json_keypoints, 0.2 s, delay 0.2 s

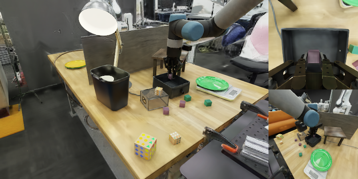R 671 -116 97, 1 0 -100, -99 12 -1, 24. Camera 136 555 466, 69 -53 -48, -62 -79 -2
{"arm": {"points": [669.6, -115.5, 217.4, 692.5, -118.4, 97.6, 648.9, -113.1, 97.2]}}

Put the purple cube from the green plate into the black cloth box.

{"arm": {"points": [668.4, -114.3, 175.4, 678.5, -115.4, 55.4, 658.6, -113.0, 55.4]}}
